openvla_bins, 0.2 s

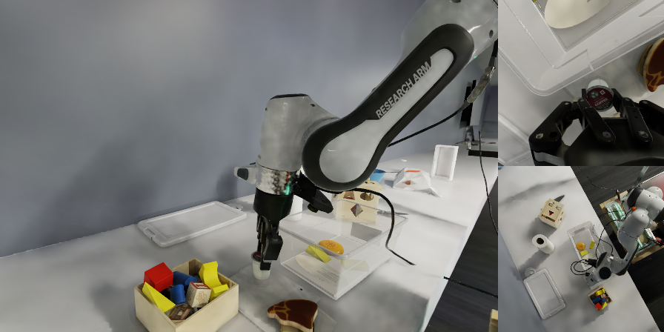R 31 201 532, -13 95 29, 11 31 -95, 44. Camera 359, 3 -98 -19

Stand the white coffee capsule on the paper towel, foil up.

128 129 128 128 128 128 9
